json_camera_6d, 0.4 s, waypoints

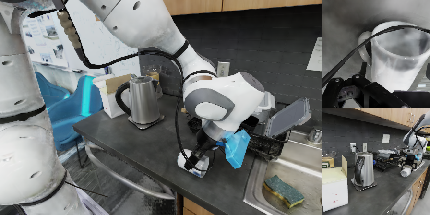R 110 186 599, -28 72 64, -57 42 -71, 89. Camera 500, -6 -88 -47
{"arm": {"position": [0.110, 0.186, 0.599], "rotation": [0.778, 0.557, -0.291, -0.565, 0.417, -0.712], "gripper": 0.089}}

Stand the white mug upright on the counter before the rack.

{"arm": {"position": [0.121, 0.196, 0.600], "rotation": [0.741, 0.636, -0.217, -0.564, 0.414, -0.714], "gripper": 0.089}}
